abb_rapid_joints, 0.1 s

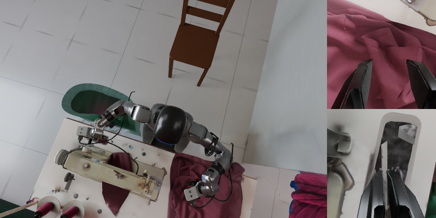R joints 1 -41 -34 1 102 33 -71, 172 -425 22, 21 -48 -85, -97 -20 -13, 5. L joints -34 71 -3 -23 -12 71 -72, 269 193 113, 29 -43 -86, -82 -57 1, 40. Camera 146 16 1201, -22 -7 -97, -30 95 0
T_ROB_R: MoveAbsJ [1.0,-40.9,-34.5,1.2,102.4,33.4,-70.8], vmax, fine, tool0;
T_ROB_R: g_MoveTo 4.5;
T_ROB_L: MoveAbsJ [-33.8,70.8,-2.7,-22.9,-11.6,70.5,-72.5], vmax, fine, tool0;
T_ROB_L: g_MoveTo 39.7;

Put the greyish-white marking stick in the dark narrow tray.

T_ROB_R: MoveAbsJ [-1.8,-39.3,-36.7,4.6,98.5,34.1,-71.0], vmax, fine, tool0;
T_ROB_R: g_MoveTo 0.0;
T_ROB_L: g_MoveTo 40.4;
